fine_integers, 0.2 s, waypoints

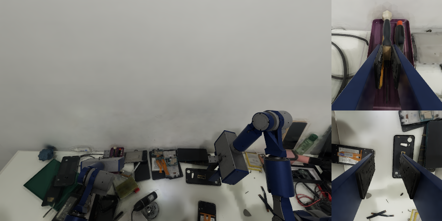R 420 -182 156, 2 25 -97, 100 -7 0, 35. L 556 266 38, 66 4 -75, 5 -100 0, 12. Base. Camera 116 1 748, 75 0 -66, 0 -100 0
42021,-18248,15626,-21588,-20172,-2772,3512,55620,26604,3770,-29205,-765,-10936,1200,0,0,0

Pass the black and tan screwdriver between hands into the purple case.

42027,-18248,15631,-21589,-20172,-2773,3508,55485,26576,3531,-29292,-813,-10945,2700,-2,-1,4
